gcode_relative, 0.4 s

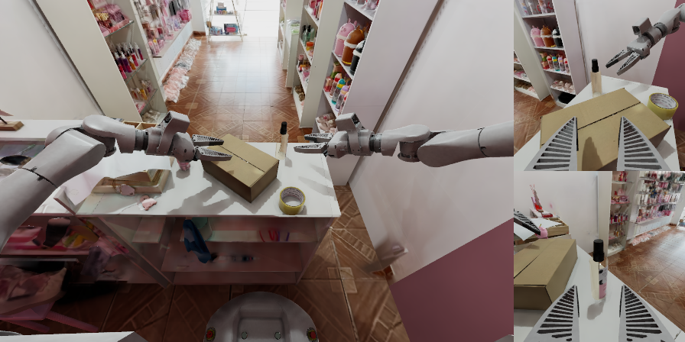R 666 -146 119, 53 72 -45, 81 -59 0, 74. L 591 141 150, 40 -77 -49, -90 -44 -4, 71. Base. Head 0 48. Camera 61 27 624, 67 0 -74, 1 -100 0

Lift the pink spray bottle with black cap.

T1 G91 G1 X0.9 Y5.3 Z-7.2 A-0.1 B-0.1 C0.4 S75.2
T2 G91 G1 X0.0 Y0.0 Z0.0 A0.0 B0.0 C0.0 S72.0
